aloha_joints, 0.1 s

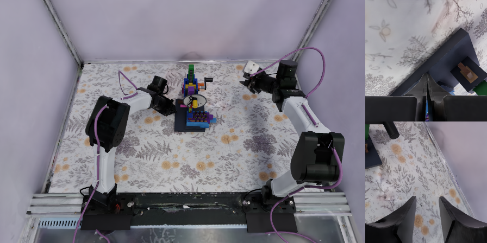R joints -3 88 64 -3 -46 -54, 442 -228 231, 66 69 -31, 72 -45 53, 33. L joints -24 120 79 -21 7 -80, 423 61 28, 39 -30 -87, 70 -52 49, 0. Camera -192 20 958, 51 0 -86, -1 -100 0
[-0.415, 2.096, 1.385, -0.365, 0.131, -1.389, 0.00, -0.057, 1.529, 1.109, -0.051, -0.807, -0.937, 0.38]

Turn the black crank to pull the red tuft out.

[-0.422, 2.135, 1.370, -0.389, 0.105, -1.378, 0.00, -0.046, 1.611, 1.066, 0.185, -0.974, -1.088, 0.39]
